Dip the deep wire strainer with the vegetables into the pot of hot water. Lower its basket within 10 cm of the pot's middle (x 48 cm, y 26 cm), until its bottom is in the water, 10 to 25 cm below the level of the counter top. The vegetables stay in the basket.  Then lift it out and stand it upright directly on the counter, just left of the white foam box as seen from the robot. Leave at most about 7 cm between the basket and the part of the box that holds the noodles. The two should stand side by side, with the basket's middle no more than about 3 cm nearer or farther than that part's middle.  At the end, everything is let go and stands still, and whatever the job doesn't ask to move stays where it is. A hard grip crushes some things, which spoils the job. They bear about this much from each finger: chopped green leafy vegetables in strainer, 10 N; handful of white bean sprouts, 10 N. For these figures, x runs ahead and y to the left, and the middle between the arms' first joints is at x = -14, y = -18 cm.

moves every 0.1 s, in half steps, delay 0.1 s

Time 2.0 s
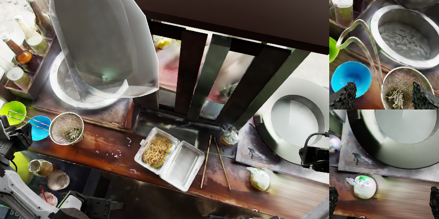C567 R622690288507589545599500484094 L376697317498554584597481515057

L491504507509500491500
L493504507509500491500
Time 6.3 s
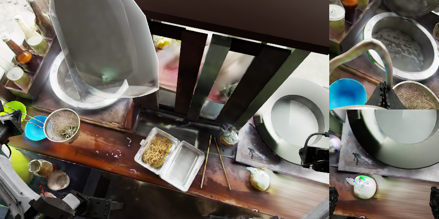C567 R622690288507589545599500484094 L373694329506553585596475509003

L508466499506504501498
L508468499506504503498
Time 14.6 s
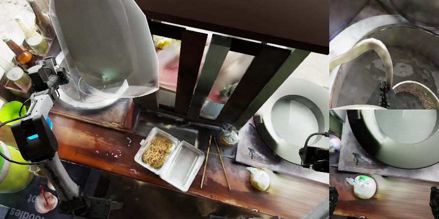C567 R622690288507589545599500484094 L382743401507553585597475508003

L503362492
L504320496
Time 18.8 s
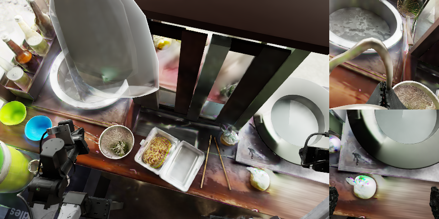C567 R622690288507589545599500484094 L426705316510553584597475504003

L489500511506494503498
L489500511504494504498
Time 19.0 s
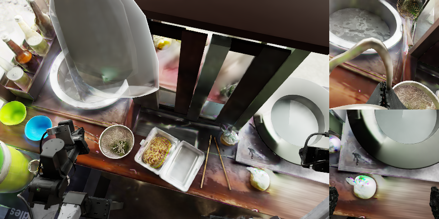C567 R622690288507589545599500484094 L426705316510552585597475504003

L489498511504494504498
L489498509502494504498
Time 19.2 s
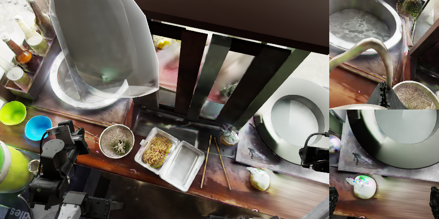C567 R622690288507589545599500484094 L426705316510551585597474504003

L489498509502494504498
L489498509502494504498
L489498509502494504498
L489496509504494504498
L491494507504496504498
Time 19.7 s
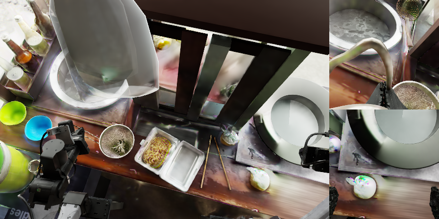C567 R622690288507589545599500484094 L426705316510551585597474504003

L495494507504496502498
L496496504
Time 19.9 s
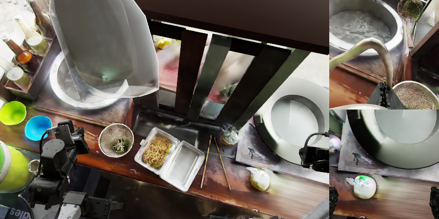C567 R622690288507589545599500484094 L426705316509551586597475505003

L498496504
L498496502
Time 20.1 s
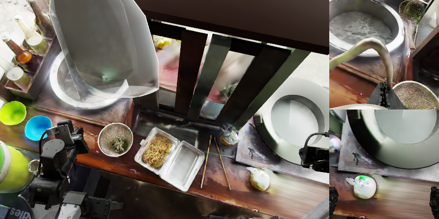C567 R622690288507589545599500484094 L425705317507550586597475506003

L502496502
L502498500
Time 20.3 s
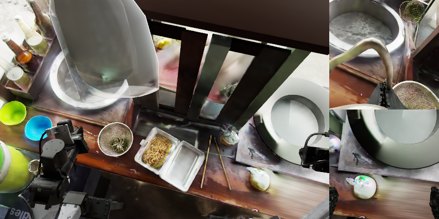C567 R622690288507589545599500484094 L425704317507550586597475506003

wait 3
L502500500498502500526
L502502498498500500526
L499504490496500502536
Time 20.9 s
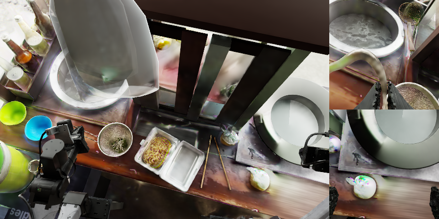C567 R622690288507589545599500484094 L425703318507548588597475505027

L498512480490500503520
L494508464488500503529
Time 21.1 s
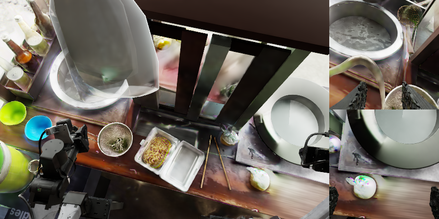C567 R622690288507589545599500484094 L425703318507547588597475505041

L493506450486500503520
L492498439484498504529
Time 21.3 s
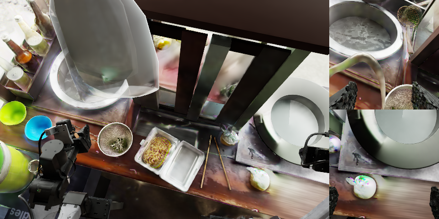C567 R622690288507589545599500484094 L425703316507547588597475505065

L491490435484498504519
L492486439488500503510
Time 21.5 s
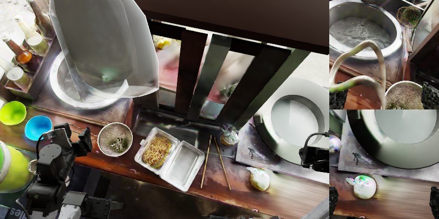C567 R622690288507589545599500484094 L425700313508546589597474505079

L491492447488500503500
L492508457486500503500
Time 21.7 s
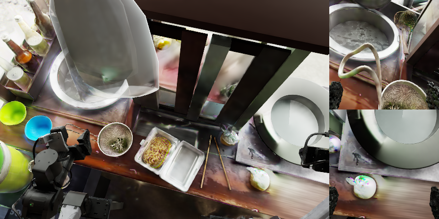C567 R622690288507589545599500484094 L425696310508544590596474504084

L495514468484500504500
L496522476484500504500
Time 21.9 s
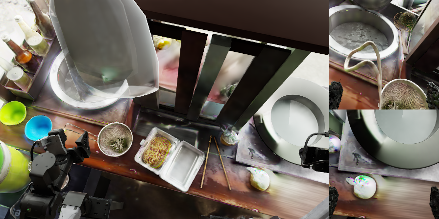C567 R622690288507589545599500484094 L424695308508543590596474504084

L496520478484500504500
L496518480486500503500
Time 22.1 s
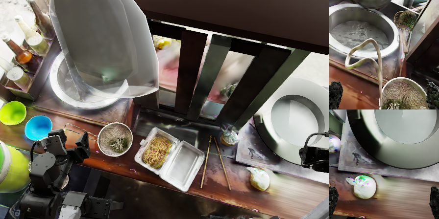C567 R622690288507589545599500484094 L424695308508544590596474504084

L496518480486500503500
L496518482486500503500
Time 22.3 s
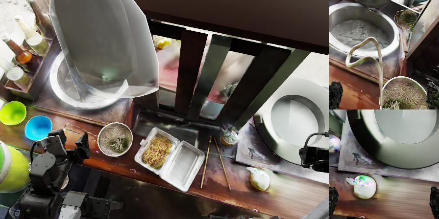C567 R622690288507589545599500484094 L424695307508545589597474504084

L497518486488500503500
L499516490490500501500
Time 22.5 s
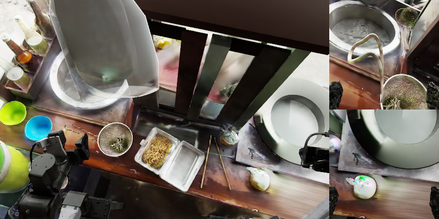C567 R622690288507589545599500484094 L424696306508546588597475505084

L499512494494500501500
L500506498
